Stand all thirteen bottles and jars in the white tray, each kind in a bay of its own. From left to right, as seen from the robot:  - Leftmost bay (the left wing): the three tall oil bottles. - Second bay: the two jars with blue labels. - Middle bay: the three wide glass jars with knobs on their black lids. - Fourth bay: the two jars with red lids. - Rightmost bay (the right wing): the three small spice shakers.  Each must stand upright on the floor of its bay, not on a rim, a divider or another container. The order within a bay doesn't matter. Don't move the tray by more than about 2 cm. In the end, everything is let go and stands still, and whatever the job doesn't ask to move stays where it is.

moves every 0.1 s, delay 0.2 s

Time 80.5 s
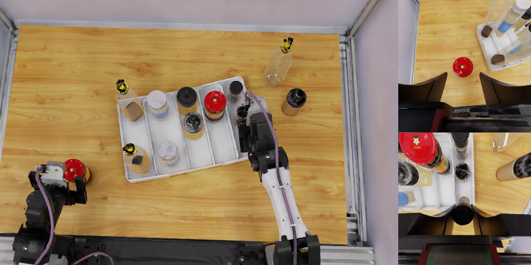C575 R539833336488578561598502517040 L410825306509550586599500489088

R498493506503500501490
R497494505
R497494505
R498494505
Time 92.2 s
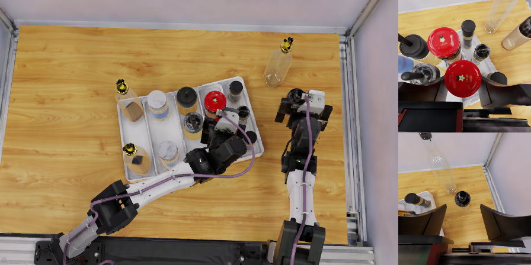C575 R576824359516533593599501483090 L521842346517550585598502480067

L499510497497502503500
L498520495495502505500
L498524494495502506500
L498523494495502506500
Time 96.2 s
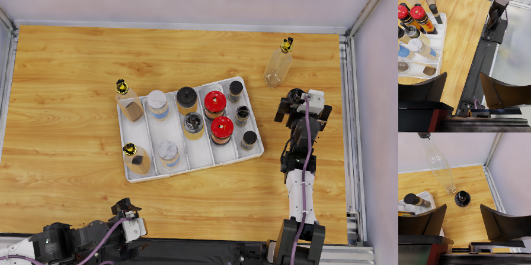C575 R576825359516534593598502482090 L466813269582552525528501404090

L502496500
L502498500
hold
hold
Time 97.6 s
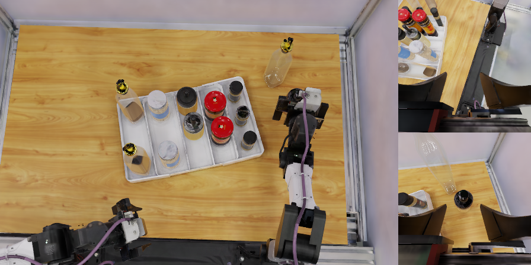C575 R576834363515536592598502483090 L467811269583550525528501404090

R505507523507501499500
R505509518505501499500
R504506515504501499500
R504504514504501499500
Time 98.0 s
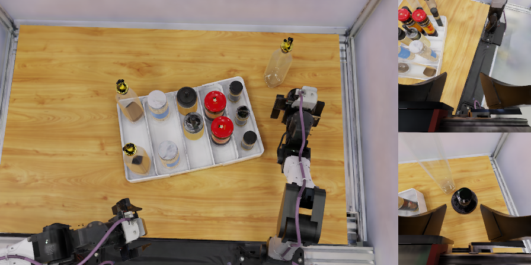C575 R576844367515537592599502483090 L467811269583550525528501404090

R504498513505501499500
R504494513505501499500
R504489512506501499500
R504487512506501499500
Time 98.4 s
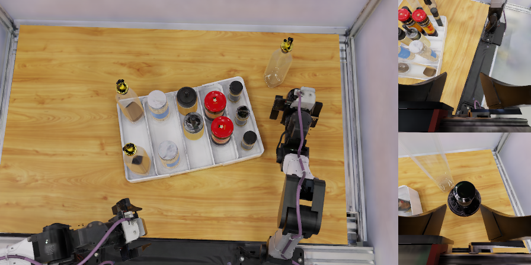C575 R576850368515539591599502483090 L467811269583550525528501404090

R504487511505501499500
R504488511505501499500
R503489510505501499500
R503489510505501499500
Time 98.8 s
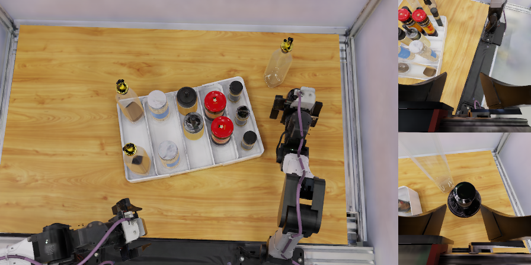C575 R576850368515538591599502483090 L467811269583550525528501404090

R503489509504501499462
R503490507503501500462
R502494504502501500473
R502496502501501500489
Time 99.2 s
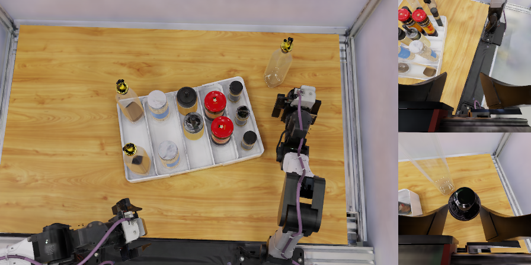C575 R576848370515535592599502483072 L467811269583550525528501404090

R501496502501500500489
R501496502501501500489
R502482504503501500490
R501467506505500499490
R504461504506500499490
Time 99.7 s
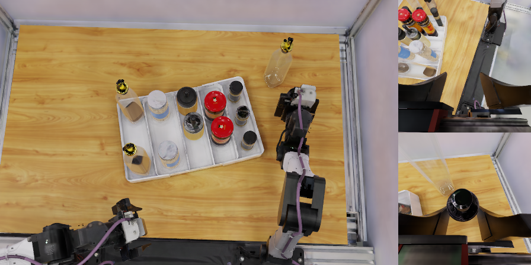C575 R577848370515535592599502483064 L467811269583550525528501404090

R504456501507500499490
R502460486505499499490
R501467472503498500490
R499471450501497500490
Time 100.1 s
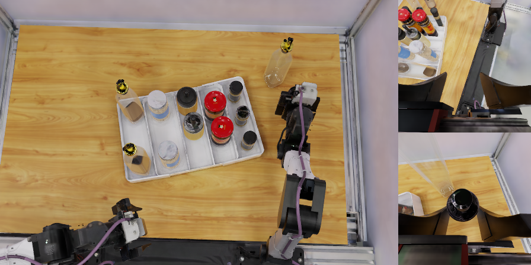C575 R577845371516536592598502483064 L467811269583550525528501404090

R497479431499497500490
R487483417496497500490
R478483412496497500490
R471483413496498500490
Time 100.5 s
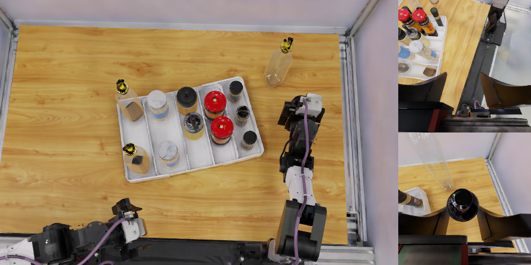C575 R577836357516535592598503482064 L467811269583550525528501404090

R468488415495501499490
R457493424495499499490
R451499430495499499490
R444496446497497501490
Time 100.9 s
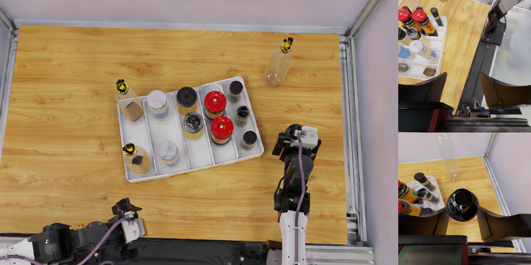C575 R568824333515531594599502484064 L467811269583550525528501404090

R442492461499496502490
R434496480499494503490
R426495494501492503490
R419497509502490502490
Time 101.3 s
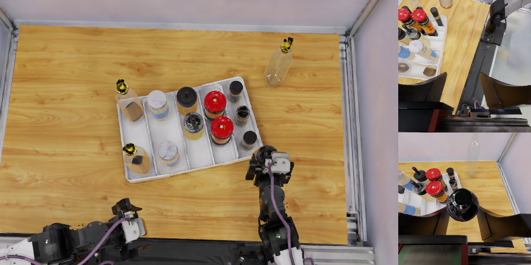C575 R545817317500527596600504499064 L467811269583550525528501404090

R416500520503488502490
R425502530504489503490
R432502536505489504490
R452499536505494505490
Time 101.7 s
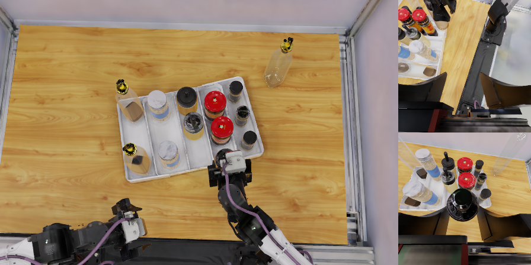C575 R517823317483536592598499519064 L467811269583550525528501404090

R463497535505497504490
R476493528506498504490
R485492522506499504490
R493489514505499503490
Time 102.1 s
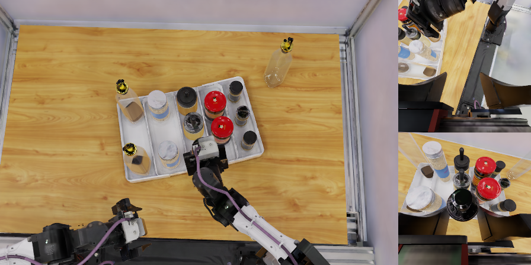C575 R502830327479538590597499524064 L467811269583550525528501404090

R496487510505500503490
R497486508505499503490
R498488506504499502490
R499489505504499501490
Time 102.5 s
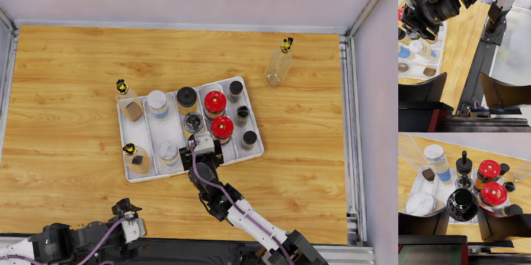C575 R500831330478537590597500523064 L467811269583550525528501404090

R499490505503499501490
R499491505503500501490
R499492504
R499495502
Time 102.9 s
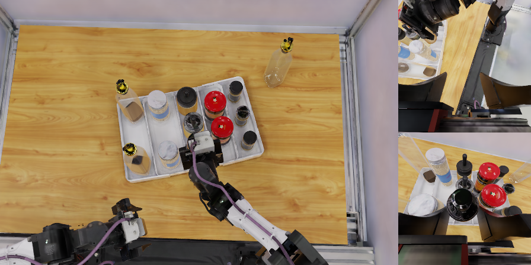C575 R500830331478536591597500524064 L467811269583550525528501404090

R500498500
hold
hold
hold
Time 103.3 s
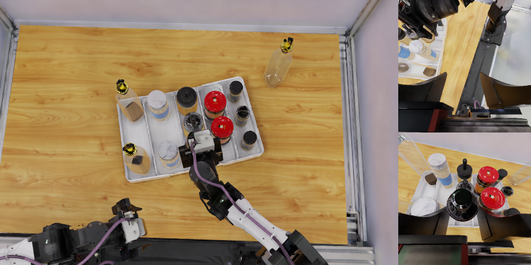C575 R499828331477533591597500524064 L467811269583550525528501404090

R501509498
R502518496499499499490
R501526493499499500490
R502537489499498499490
R503546489497498498490
R502546490497498498490
R501539494
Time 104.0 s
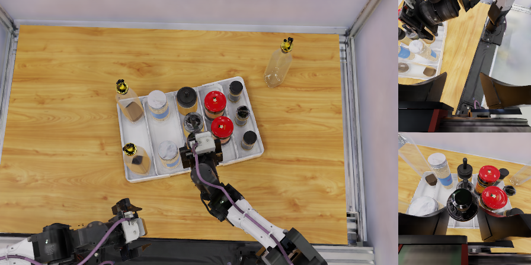C575 R500832331477532592597501524064 L467811269583550525528501404090

R501534494499499499490
R501527496
R501522496
R501518497500500500490
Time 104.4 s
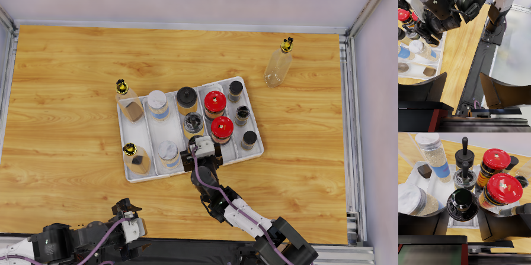C575 R500841331477533591597500524064 L467811269583550525528501404090

R502518496
R503519494
R505519493498500498490
R505516492497500498490
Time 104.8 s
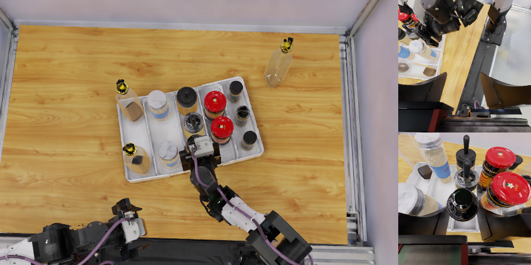C575 R499843332476531592597502524064 L467811269583550525528501404090

R505515492497500498490
R505515492497500498490
R505515492497500498490
R505514492497500498490
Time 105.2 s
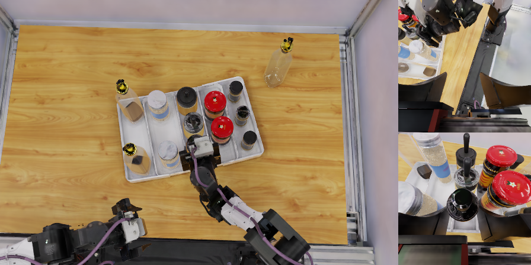C575 R499844332476531592597501524064 L467811269583550525528501404090

R504511494498500498490
R502505497499500499517
R501502499500500500517
R501502499499500500515
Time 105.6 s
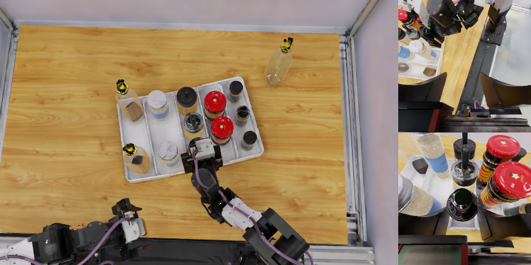C575 R500847331477533592597500524065 L467811269583550525528501404090

R502506497
R503508497497500497500
R503508496497500497500
R503508497497500497500
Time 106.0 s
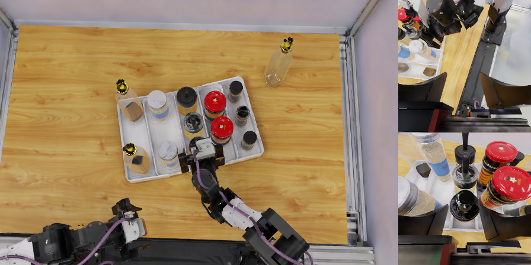C575 R499845331476530592597502524080 L467811269583550525528501404090

R505509491495500496500
R507508486494500495500
R506491485496501496500
R506471487499503499500
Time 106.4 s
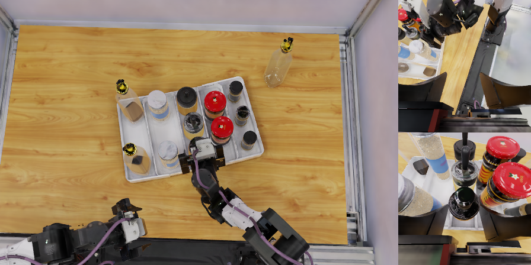C575 R500848330477534591597500525080 L467811269583550525528501404090

R507458487501504501500
R508455486502504502500
R506457486501503501500
R506461485
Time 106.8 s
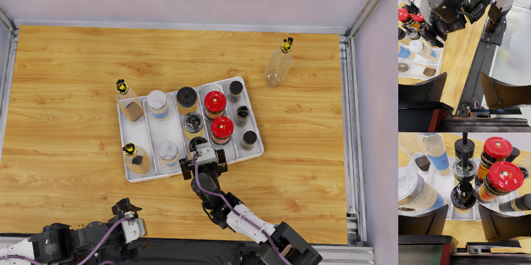C575 R502842325478536591597499524080 L467811269583550525528501404090

R514461487
R523459488501502498500
R533453495503500499500
R538448501506497499500
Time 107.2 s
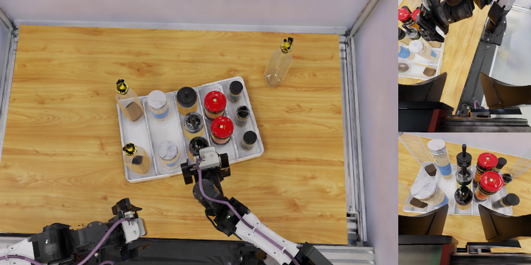C575 R504830320477535591597500524080 L467811269583550525528501404090

R546441520510498501494
R547437534514497502494
R549444551514500501488
R547451562514501500492
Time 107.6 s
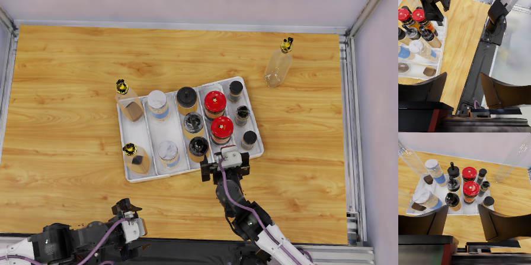C575 R518815322481527594598502519077 L467811269583550525528501404090

R543459570513502500492
R541461576513504500500
R541466577512504500500
R543464576513505500500
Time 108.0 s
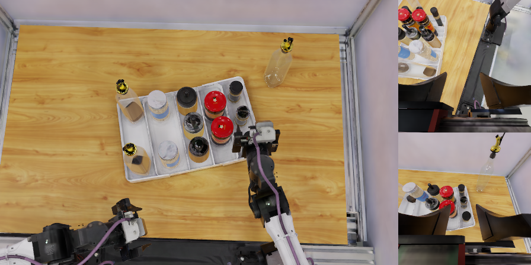C575 R539807340493522597600502506066 L467811269583550525528501404090

R540460570514504499500
R537463564513503499500
R528476550508501498500
R524487540504500498500
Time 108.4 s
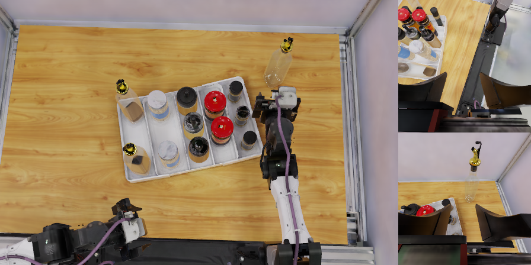C575 R554806362504520598600503495065 L467811269583550525528501404090

R516492528503499498500
R510491521503498498500
R505487513504497498500
R502482510505497498500
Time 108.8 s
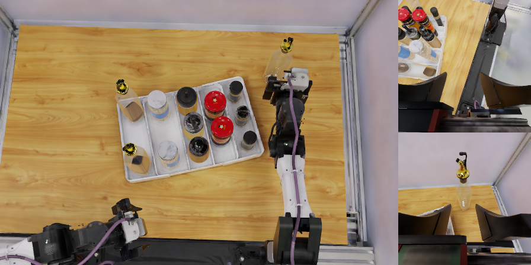C575 R562807373508521598600504491065 L467811269583550525528501404090

R502481508505497497500
R501482507505497497500
R502483507505497497500
R502484506505498498500
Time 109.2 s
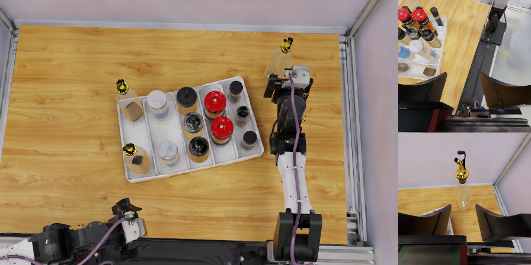C575 R562808375507521598600504492065 L467811269583550525528501404090

R502485506504498498500
R500489504503499499500
R499494503
R499498501
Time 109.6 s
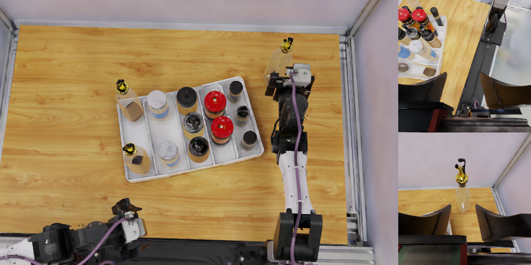C575 R563805376506519598600502493065 L467811269583550525528501404090

hold
hold
hold
hold
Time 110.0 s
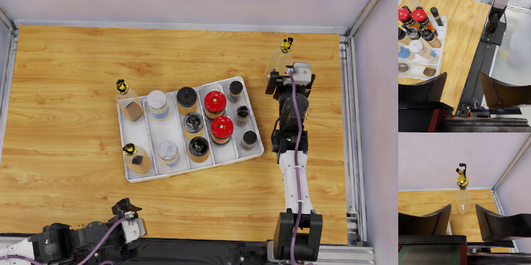C575 R562804376505517598600502494065 L467811269583550525528501404090

hold
R499498505502500500500
R498495510503500500500
R496497521503500500500
R494499529
R495500533
